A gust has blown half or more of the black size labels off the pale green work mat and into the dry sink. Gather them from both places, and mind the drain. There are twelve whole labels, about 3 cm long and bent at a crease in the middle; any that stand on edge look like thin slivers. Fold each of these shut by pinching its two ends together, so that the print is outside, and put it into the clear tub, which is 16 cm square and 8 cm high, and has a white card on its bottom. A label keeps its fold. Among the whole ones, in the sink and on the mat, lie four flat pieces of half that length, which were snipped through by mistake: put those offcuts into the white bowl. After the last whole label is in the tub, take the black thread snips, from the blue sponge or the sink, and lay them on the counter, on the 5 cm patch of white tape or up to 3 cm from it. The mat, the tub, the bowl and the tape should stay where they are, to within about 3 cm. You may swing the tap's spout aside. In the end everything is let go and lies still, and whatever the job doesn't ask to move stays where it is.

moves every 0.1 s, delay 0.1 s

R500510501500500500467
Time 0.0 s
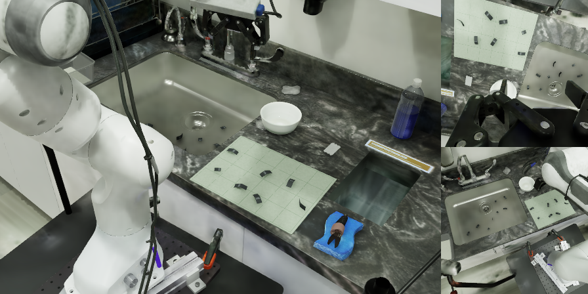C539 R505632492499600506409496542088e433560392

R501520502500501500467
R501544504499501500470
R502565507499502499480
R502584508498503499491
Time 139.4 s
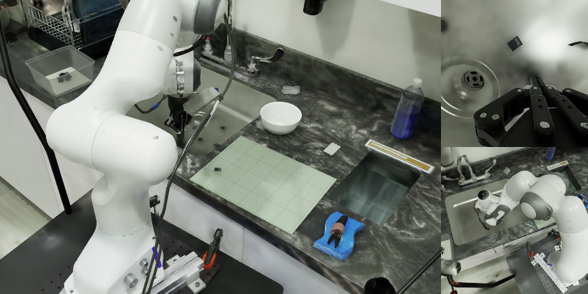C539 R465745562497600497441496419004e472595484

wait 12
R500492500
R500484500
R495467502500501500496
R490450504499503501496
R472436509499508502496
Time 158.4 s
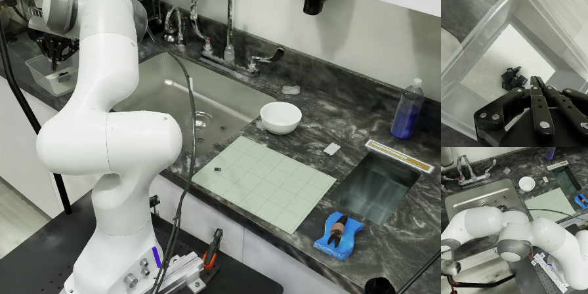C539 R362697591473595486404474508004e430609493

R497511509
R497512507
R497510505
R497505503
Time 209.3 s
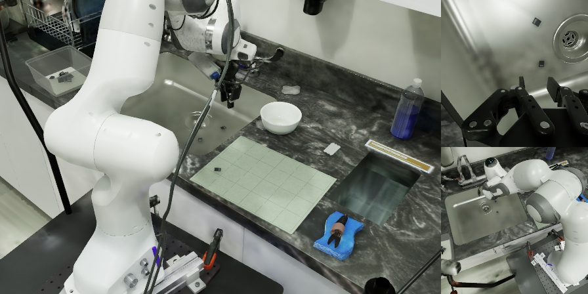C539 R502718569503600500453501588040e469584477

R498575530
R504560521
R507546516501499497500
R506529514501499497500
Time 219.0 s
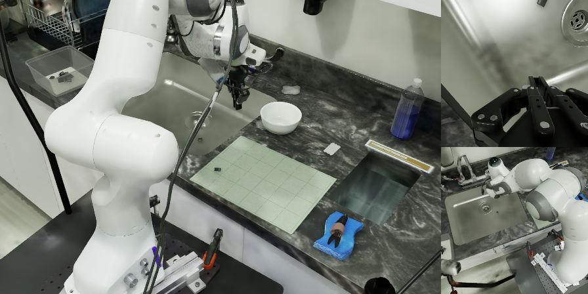C539 R515713563505600502464500593012e471581473

R530427440498519504490
R530429441499520504490
R536444436499522504490
R541458432499523504490
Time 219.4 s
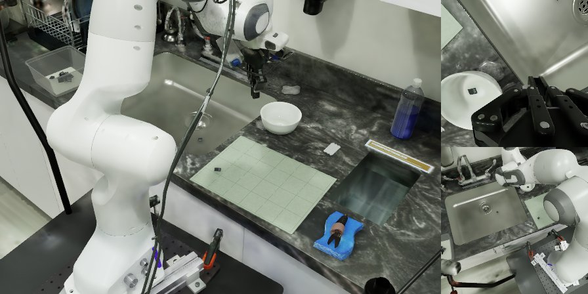C539 R525694549503600501478500598012e470570460

R541487433499520503490
R540510438499515503490
R524534459499510502490
R512549481500505501490
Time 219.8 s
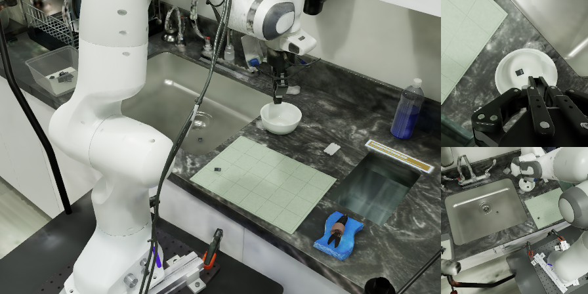C539 R539689528501600499496501600012e470564450

R503547498
R500541507
R502527510501500500514
R503514512501500500514
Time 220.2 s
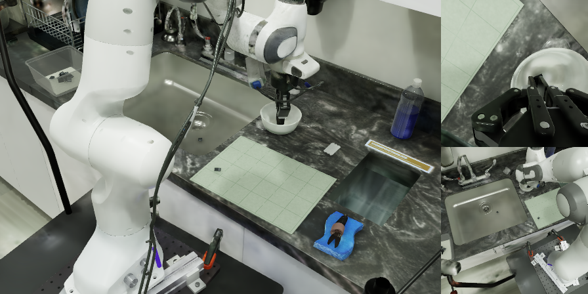C539 R540701522500600498499502600012e473566453

R503505512502500500513
R503501512
R503500511
R503501510
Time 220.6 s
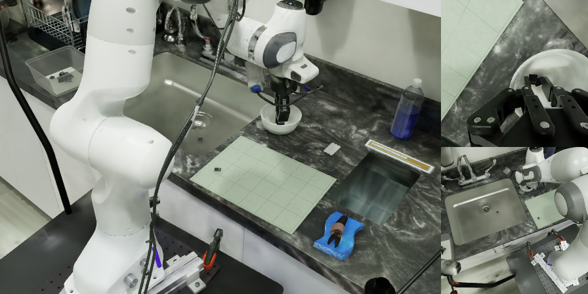C539 R540703523500600499499501600025e474568454

R503501509
R503501508
R503502505
R503503503
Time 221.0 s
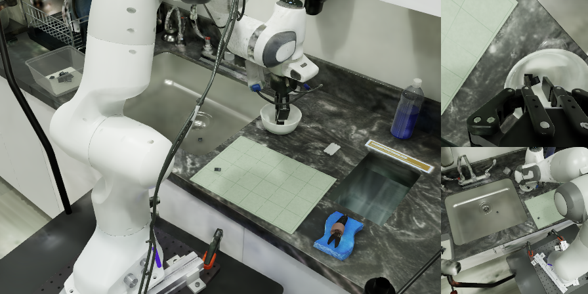C539 R540703525500600500499500600025e474568454

R502502501
hold
hold
hold
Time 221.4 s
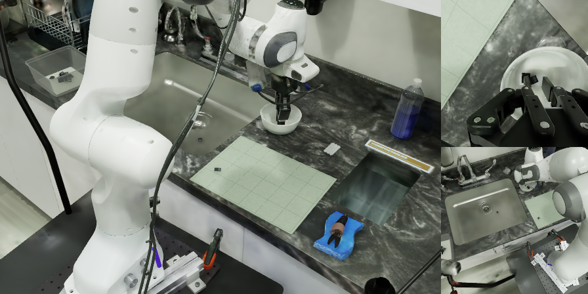C539 R540704526500600500499500600025e475569455

R500499498
R499499498
R499499498
R499499498
R499499498
R499499498
R498499499
R498499499
R498499499
R498499499
R498499499
R498499499
R499499499
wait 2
R499490499
R499481499
R497461496
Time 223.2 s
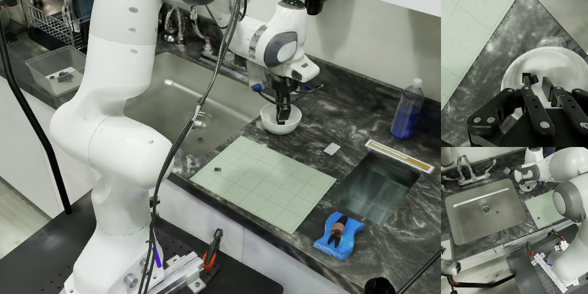C539 R540702526500600500499500600025e474567454

R495444493
R478449475500501499500
R462460457499502499500
R447480440499503498515
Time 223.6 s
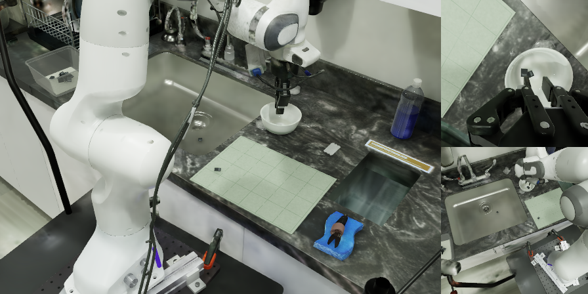C539 R538690524498600501499499600025e470563447

R437494430498504498515
R433500428499505497512
R433501430500505496500
R434500433502505496500
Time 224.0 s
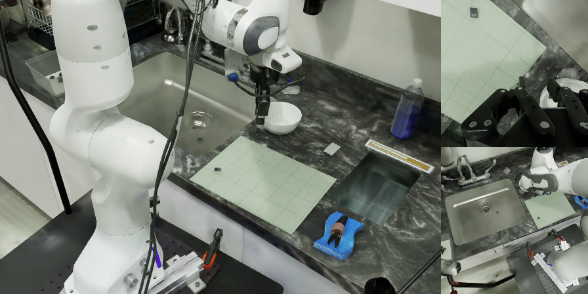C539 R519688503496600497502503600040e458556429

R435499435503505496500
R442510442503504495500
R449521449503503495500
R466534466503502495500
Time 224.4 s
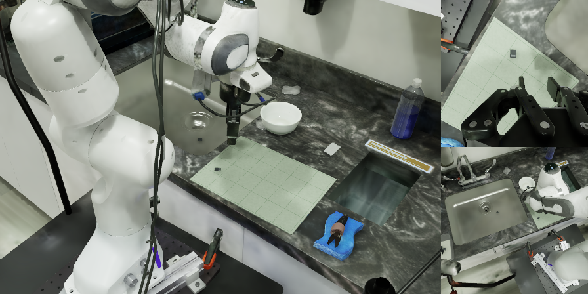C539 R502690487496600497505503600040e448554414

R482542481503502495500
R495538494502502496500
R502532501501502497500
R506521505500502497500
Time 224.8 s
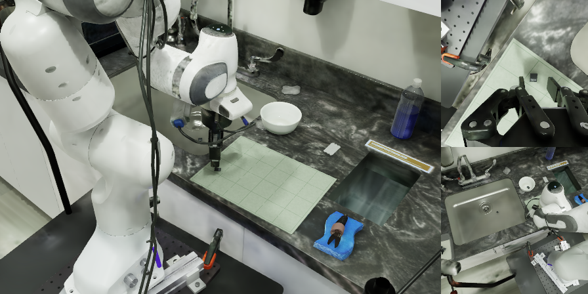C539 R494700479498600499505501600040e445555410

R507513507500502497500
R507506507501502497500
R507502508501501497500
R507501508501501497500
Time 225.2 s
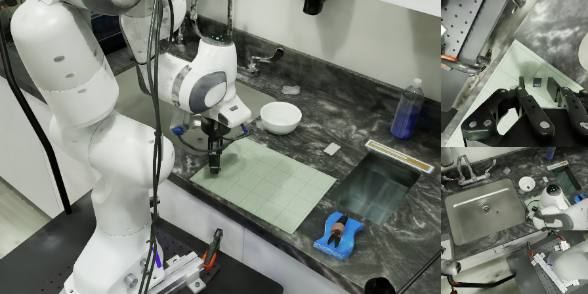C539 R494704479498600499506501600040e448554415

R507501507
R506501506
R504501505
R503501503
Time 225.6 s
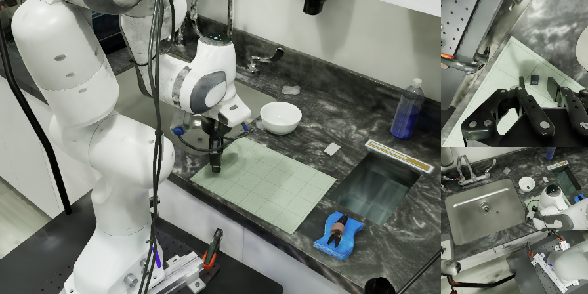C539 R495704480500600500506500600040e448554416

R502501502
hold
hold
hold
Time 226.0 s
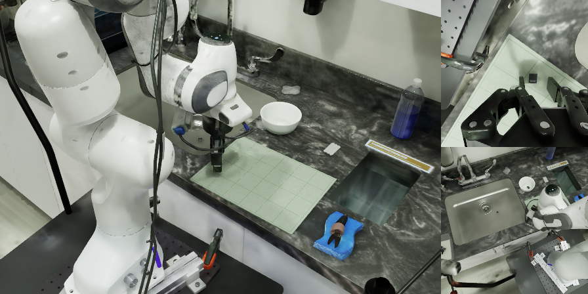C539 R496704480500600500507500600040e449554417

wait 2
R498503499
R498507499
R497509498
R497510497
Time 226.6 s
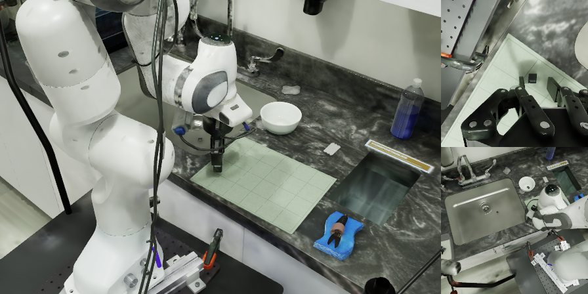C539 R496705481501600500507500600040e450554418

R497508497
R497506497
R497503498
R497502498
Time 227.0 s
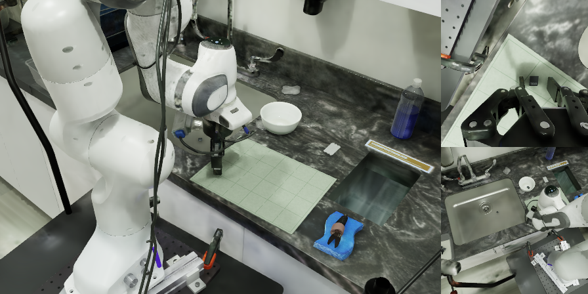C539 R496707480500600499507500600040e451554420

R497501498
R498501498
R498501498
R498501498
R498500498
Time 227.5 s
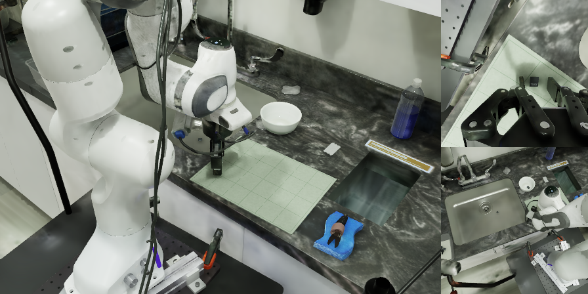C539 R496707480500600500507500600040e451554420

hold
hold
hold
hold
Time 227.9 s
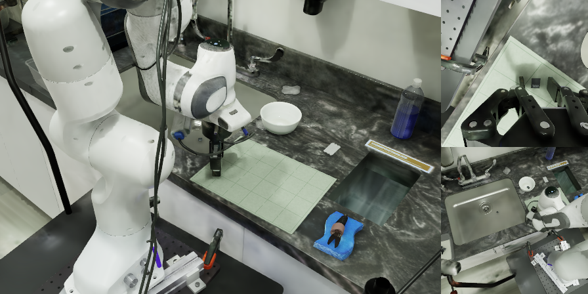C539 R495708480500600500507500600040e451554420

R500499500500500500460
R500499500500500500460
R500499500500500500464
R500499500500500500474
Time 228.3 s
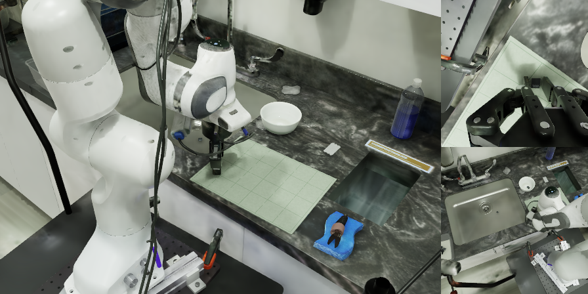C539 R495708480500600500507500600016e451554420

R500499500500500500485
R500499500500500500489
R500499500500500500489
R500499500500500500489
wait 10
R500493500
R500485500
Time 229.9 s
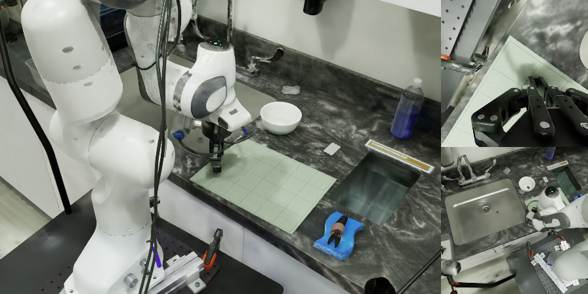C539 R495707480500600500507500600012e450554418

R507471507500499500490
R513459515501497500490
R530458534501491500490
R543462549501484500490
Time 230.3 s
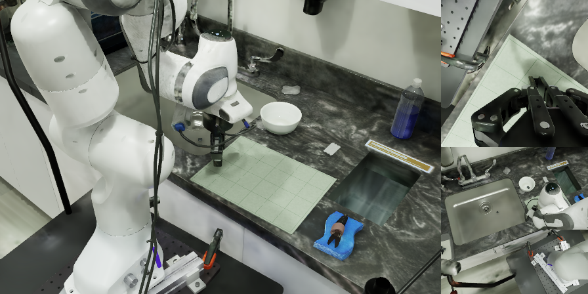C539 R497701481500600500506500600012e448554415

R554472561500477501490
R560481567498473501490
R563490571497470502490
R564496574497469503490
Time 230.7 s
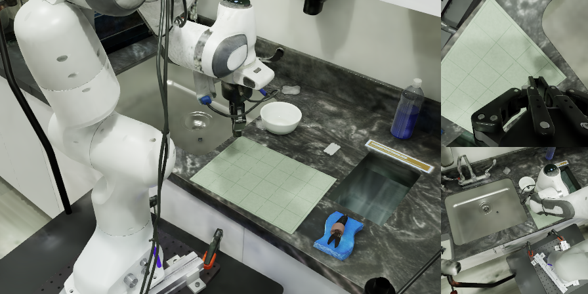C539 R510688496503600502486498599012e451555417

R565500576497471503490
R566502578497473503490
R559520571497480502490
R552538564497485502490
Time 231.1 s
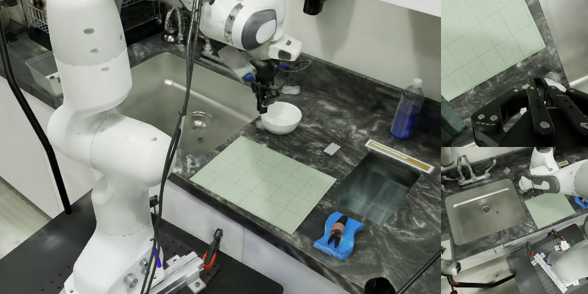C539 R527683514502600502460499592012e460557433

R535557545498491503490
R522567529498494503490
R513560519499496502490
R509549514500497501490
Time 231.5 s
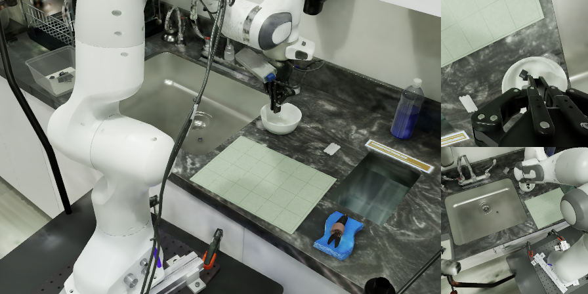C539 R536693524501600499453501588012e469563449

R507532512501498501514
R505520512502498501514
R504513512503498501513
R504510511503498501500
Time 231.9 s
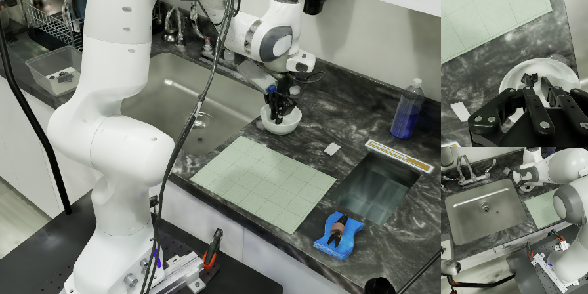C539 R537701525501600498453503588024e472567455

R503511510502498501500
R503512509502498501500
R503512508
R503510506
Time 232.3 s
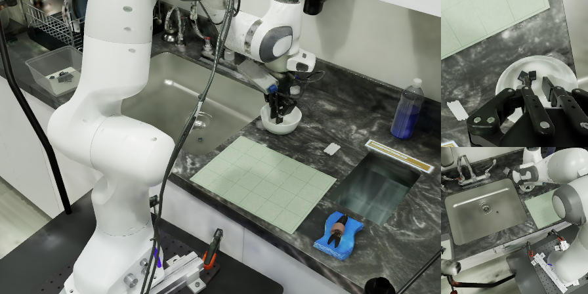C539 R538701527501600499452501588025e472567455

R503506503
R502502501
hold
R499497500
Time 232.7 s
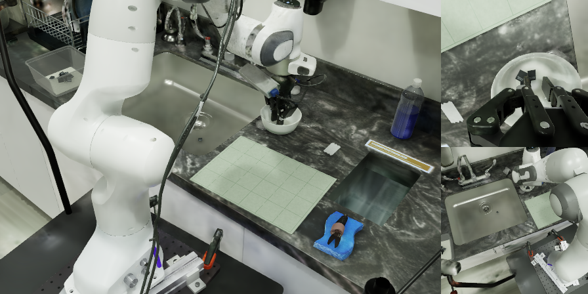C539 R539704528500600500451501587025e474569457

R498497499
R498498499
R498498498
R498498498
R498498498
R498498498
R498498498
R498498498
R498498498
R498499498
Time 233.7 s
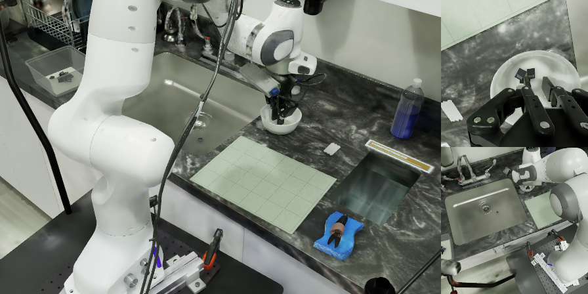C539 R539704528501600500451500587025e474569457

R498499497
R498500497
R498500497
R498500498
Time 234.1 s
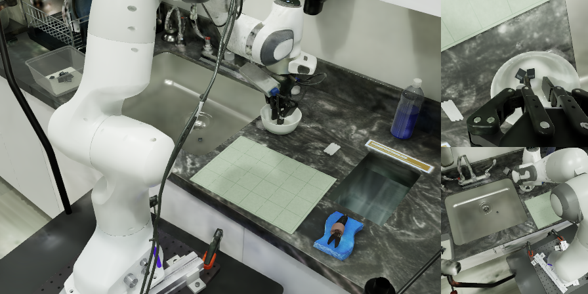C539 R538703528500600500451500587025e473569457

hold
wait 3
R500491500
R500481500
R495460504500498500500
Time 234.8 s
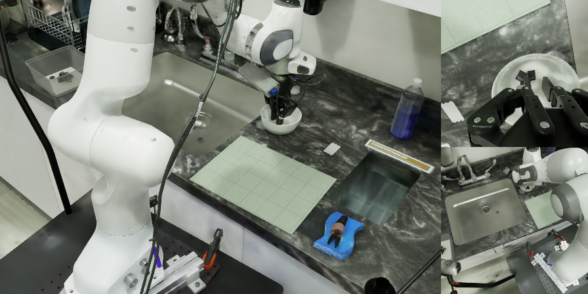C539 R538703527500600500451500587025e473568456

R491442507500497500500
R469450520499484499500
R449464533499473498500
R434493541498460498515
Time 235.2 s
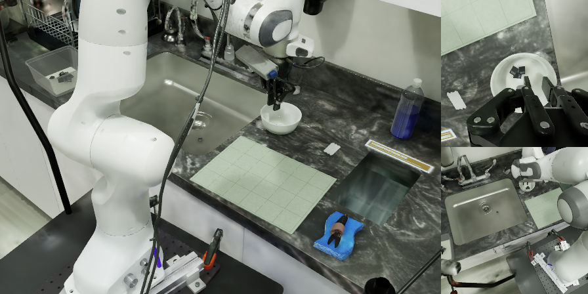C539 R533689530499600501446499584025e469564451

R428518543498452498515
R434542538497451498512
R444557536498452498500
R452567537499454497500
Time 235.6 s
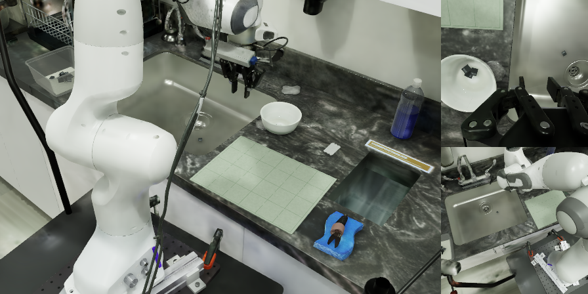C539 R509691542498600499415499553040e464564453

R455573539500456498500
R455574541500461498500
R454573543500466498500
R460575543501476498500
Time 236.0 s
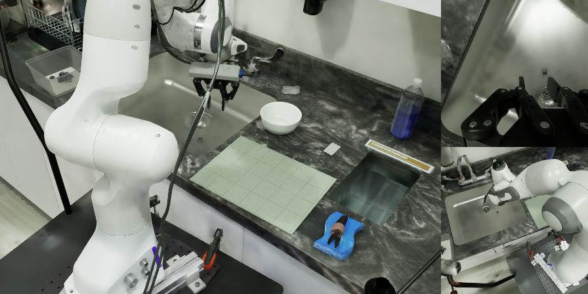C539 R492709550499600497401500514040e464570464

R466578541501484498500
R481577533501490498500
R494574526501494498500
R503560520502497498500
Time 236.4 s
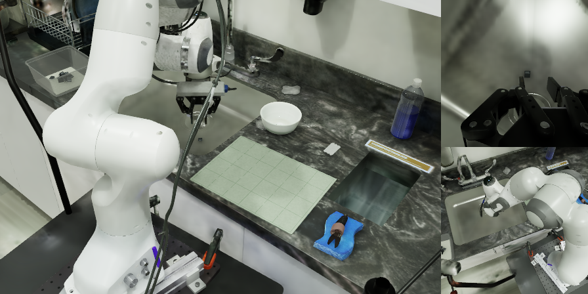C539 R480728557499600496400499498040e464581476

R508547517
R509530515502499498500
R509518514502499498500
R508511513502499498500
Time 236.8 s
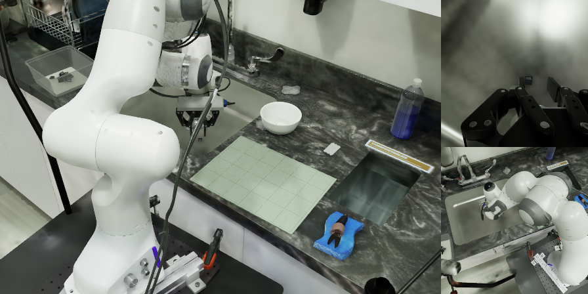C539 R479740558499600496400499497040e466589483

R508508511502499497500
R507509509
R507510508
R505510507
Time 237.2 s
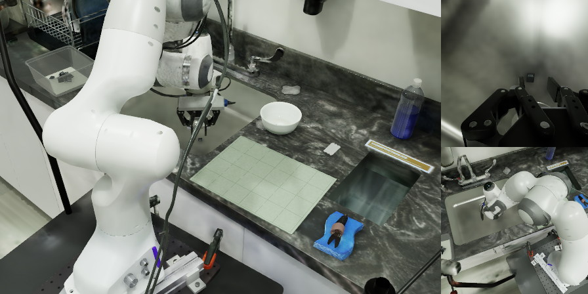C539 R480740560500600497400500496040e466590483

R503508506
R501505504
R499502503
R499499501
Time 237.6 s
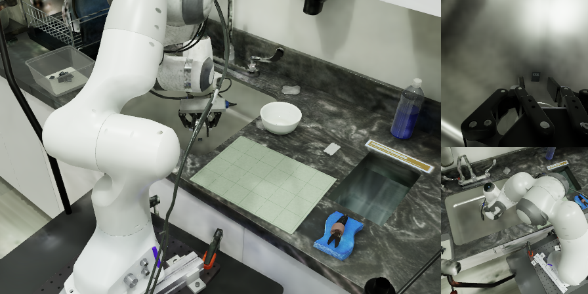C539 R481743561501600498400501496040e466592485

R500497500
R500497499
R501498498
R500498497
R500498497
R500498497
R499498497
R499498497
R499498497
R499498497
R499498497
R499498497
R500498498
R500498498
